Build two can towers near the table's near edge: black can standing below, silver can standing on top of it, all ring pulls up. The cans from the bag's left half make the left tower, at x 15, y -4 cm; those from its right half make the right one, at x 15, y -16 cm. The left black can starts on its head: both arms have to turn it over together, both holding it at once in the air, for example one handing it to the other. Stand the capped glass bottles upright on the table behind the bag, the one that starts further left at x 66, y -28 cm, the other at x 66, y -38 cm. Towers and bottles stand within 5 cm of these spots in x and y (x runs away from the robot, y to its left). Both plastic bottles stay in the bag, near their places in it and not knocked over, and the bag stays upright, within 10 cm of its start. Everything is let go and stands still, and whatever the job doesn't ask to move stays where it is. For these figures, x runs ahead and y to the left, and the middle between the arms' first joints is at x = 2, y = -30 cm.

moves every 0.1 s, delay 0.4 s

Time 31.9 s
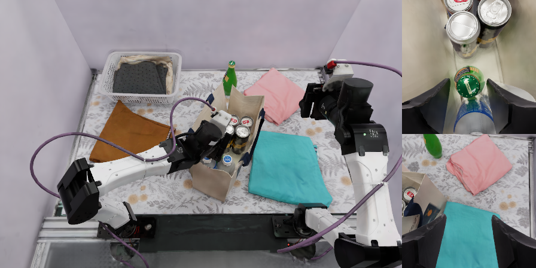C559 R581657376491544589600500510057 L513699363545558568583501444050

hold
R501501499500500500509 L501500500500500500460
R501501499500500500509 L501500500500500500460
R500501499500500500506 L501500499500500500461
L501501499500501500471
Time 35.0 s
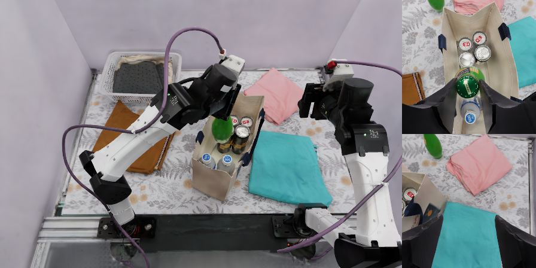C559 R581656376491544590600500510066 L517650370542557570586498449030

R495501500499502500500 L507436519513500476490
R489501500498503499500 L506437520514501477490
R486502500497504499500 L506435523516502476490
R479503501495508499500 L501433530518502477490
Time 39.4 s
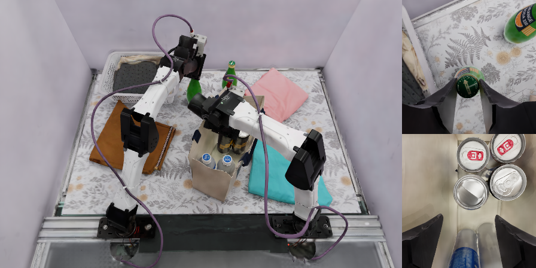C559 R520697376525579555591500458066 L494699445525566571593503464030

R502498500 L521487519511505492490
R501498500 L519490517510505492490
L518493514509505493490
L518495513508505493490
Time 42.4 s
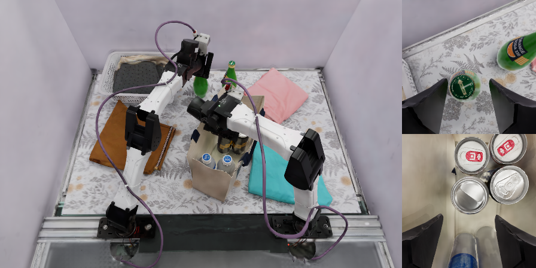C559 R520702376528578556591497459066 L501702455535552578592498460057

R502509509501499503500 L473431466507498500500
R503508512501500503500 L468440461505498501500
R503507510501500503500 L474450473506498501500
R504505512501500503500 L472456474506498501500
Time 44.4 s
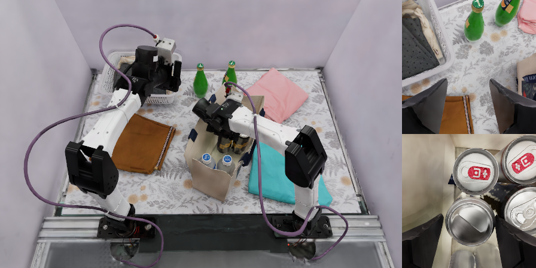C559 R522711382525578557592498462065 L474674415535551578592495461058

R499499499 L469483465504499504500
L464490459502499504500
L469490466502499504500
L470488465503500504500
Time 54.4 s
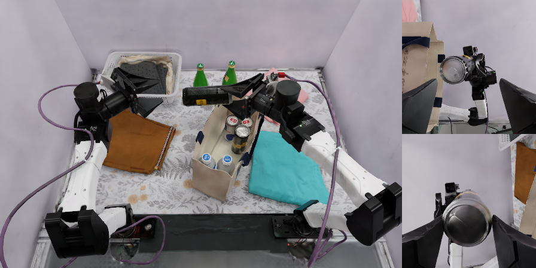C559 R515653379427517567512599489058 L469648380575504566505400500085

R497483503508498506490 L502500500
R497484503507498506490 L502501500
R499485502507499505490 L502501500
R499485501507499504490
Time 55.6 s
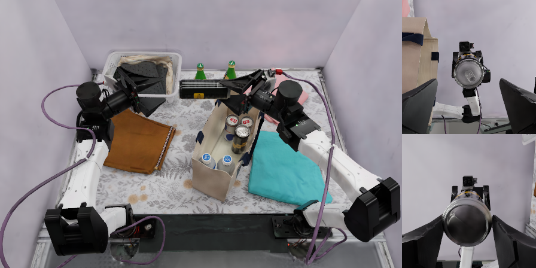C559 R513647380422502563499600495058 L471647380577501564500400503085

hold
L514500500500500500495
L528500500500499500495
L537500500500499500495
L532500503500496500500
L522500508500493500500
L515500510500492500500
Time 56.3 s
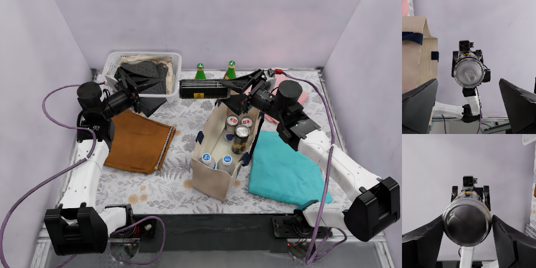C559 R513647380422502563499600496058 L473647379578502563500400503083

L508500510500492500500
L506499509500493500500
L505498508501494500500
L506498507501495500500
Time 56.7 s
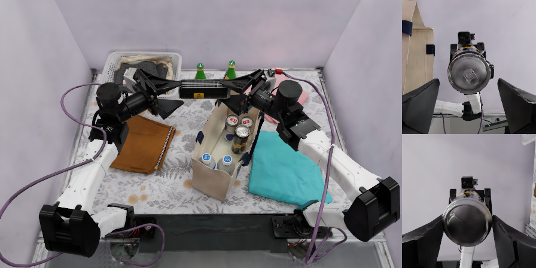C559 R513647380422502563499600495058 L485647377580502560500400503080

L507497506501496500500
L506496506501496500500
L506494505502496500500
L505493505502496500500
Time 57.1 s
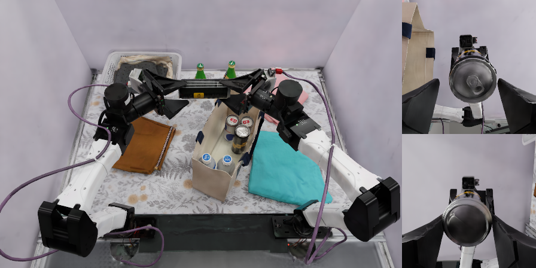C559 R513647380422502563499600495058 L489648378579503562501400504080

L502492505502496500500
L500491505503496500500
L498491505503496500500
L497490505503497500500
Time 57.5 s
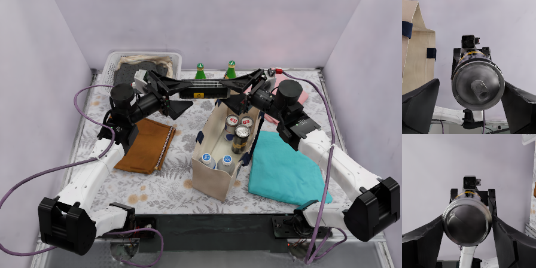C559 R513647380422503563499600495058 L492649378578504562501400505080

L497491504503497499500
L497490504503497499500
L497490504502497499500
L498491503502498499500
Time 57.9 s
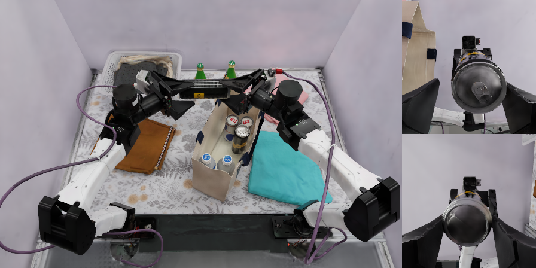C559 R513647380423503563500600495058 L493649378578504563502400505080

L499492501
L499496500
hold
hold
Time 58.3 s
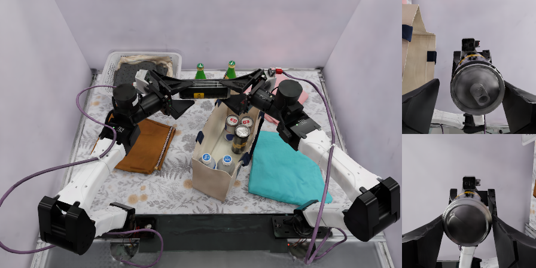C559 R513647380423503563500600495058 L493649379577504564502400505080

L500499499500500500460
L500499499500500500460
L500499500500500500460
L500501499500500500460
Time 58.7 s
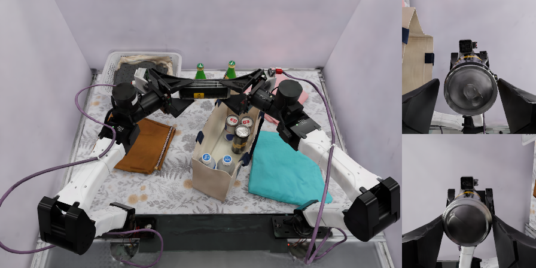C559 R513647380423503563500600495058 L492647380576503565501400503080

L500501499500500500460
L500501499500500500460
hold
hold
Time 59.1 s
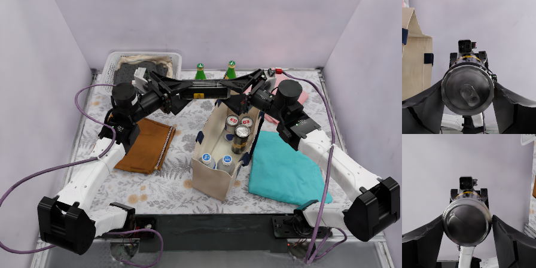C559 R513647380423503563500600495058 L492647380576502565501400503057

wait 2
R500499499500500501517
R500499499500500501517
R500499500500500501516
R500505500
R500506500
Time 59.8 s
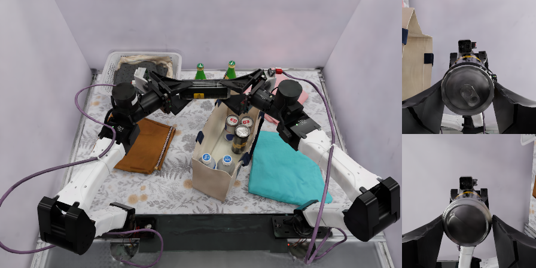C559 R513647380423503563500600495058 L492647380576502565501400503057

R500506500
R500506500
R513506500
R526506500
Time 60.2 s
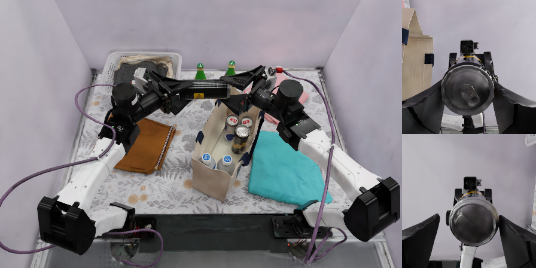C559 R513646380423500563498600497075 L492647380576503565501400503057

R539507501500502497500 L490500500
R547509500501505495500 L479500501
R539512498503508491500 L465503499501500503490
R528519496503509487500 L456504497502500506490
R513534497498507485500 L463496492504502505490
R508549503495510480500 L467492483508505509490
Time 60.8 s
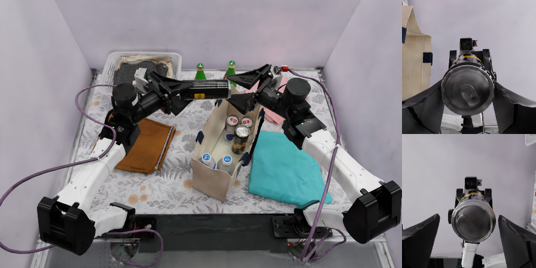C559 R517645381422500562498600497075 L493647379576502565500400503057

R508556508494515476500 L469494478510507514490
R507558508494518473500 L468498475511509519490
R506556506495519471500 L466498476512508522490
R507556506494520469500 L471498474513510524490
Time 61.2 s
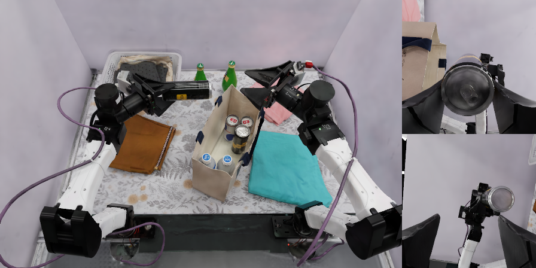C559 R529636378428492569500599512074 L478652382571508570506400506057

R508555507494521468500 L476500472513511525490
R508552507494522467500 L481505470512513526490
R509548505494522466500 L484508469511514526490
R511546505494522466500 L487511468510514525490
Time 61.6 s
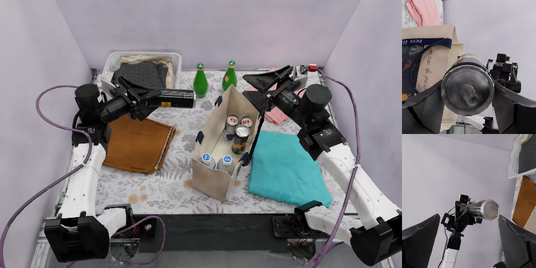C559 R530641378438499578517597514074 L466655378570517569523403500057

R512547505493522465500 L489514469508515524490
R512552506491521463500 L491517469507516523490
R511556506488521462500 L492517470507516522490
R512556504487520461500 L493517470507516522490
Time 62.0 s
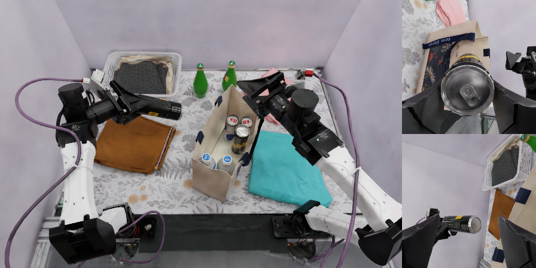C559 R529645378453509588538592512074 L457658373567529568549414488057

R513555502486520460500 L493518471507515522490
R514554499485519460500 L494517471507515522490
R515554497484519459500 L494516471507515522490
R517555495483518459500 L495516470507516522490
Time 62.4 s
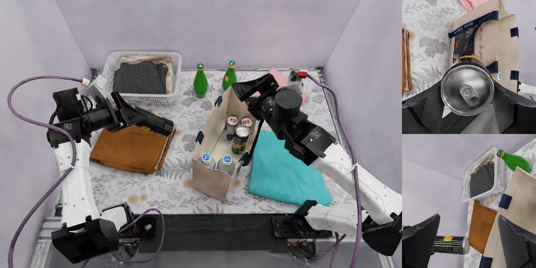C559 R528648379470517594557582503074 L453665366565541563567430476057

R518555493482518459500 L495518470506516521490
R520555491480517460500 L496522470505517521490
R521554489479516460500 L496526470503517520490
R523556486477515461500 L497531470501517519490
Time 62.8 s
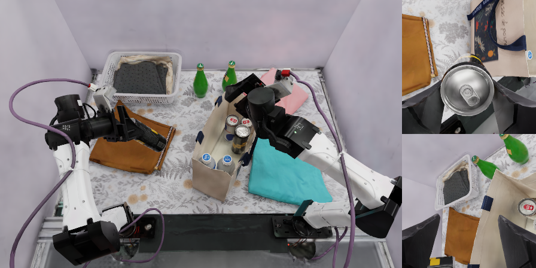C559 R526653380489528595573567488074 L450673359561553558578450464057

R526557483476515461500 L497533470500518519490
R528559481476513462500 L498535472500518518490
R531559479476512463500 L497536473500518517490
R534561477479509467500 L498535477500516514490
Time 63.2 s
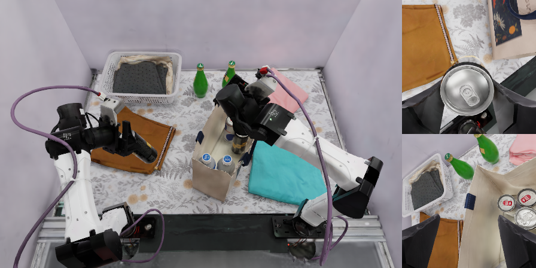C559 R523660381509540591583548471074 L446679352554563555582473450057

R536560477483506471500 L499533481499514511490
R535556478486504475500 L500529485499512508490
R533558479488502478500 L501528490499510506490
R529551482491501482500 L501526495500507504490
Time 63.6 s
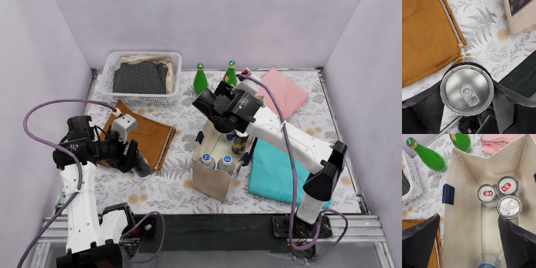C559 R522673381527553581585526455074 L444691344549573549577490437057

R526544484493500485500 L502521498501505502490
R523527486495500487500 L503519500501504500490
R520512487496499489500 L503517502501503498490
R520504487496499489500 L504514502500502498490
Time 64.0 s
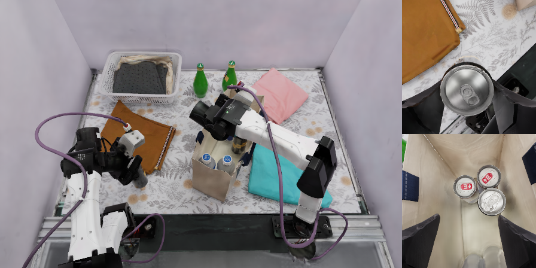C559 R526686378536556574585512449074 L443700339545578543572497430057

R522505486495499488500 L504512502500502497490
R524507485494499486500 L504508502500502497490
R524509485494499485500 L505507502501502497490
R523508486494499485500 L505506501500501497490
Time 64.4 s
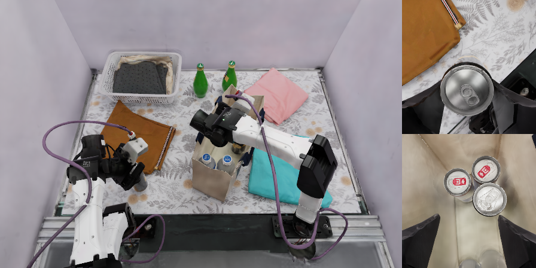C559 R527696377538557573585510448074 L443707338544579543569501428057

R519504488495499487500 L505506501500501497490
R516500491496499490500 L505505500499501497490
R513498493497500492500 L505506500499501496490
R510498495498500494500 L505504500499501496490
